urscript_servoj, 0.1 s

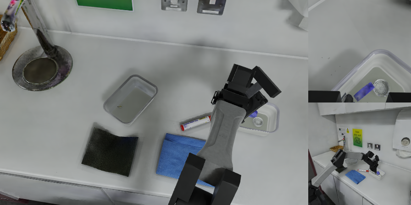R joints -13 147 126 -28 28 28, 586 -197 36, 46 -59 -66, -78 -62 1, 18. Camera 152 6 750, 49 11 -86, 21 -98 0
servoj([-0.2240, 2.5575, 2.1939, -0.4886, 0.4917, 0.4835])
rq_move(194)

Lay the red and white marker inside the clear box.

servoj([-0.2239, 2.5471, 2.2038, -0.5010, 0.4921, 0.4834])
rq_move(192)
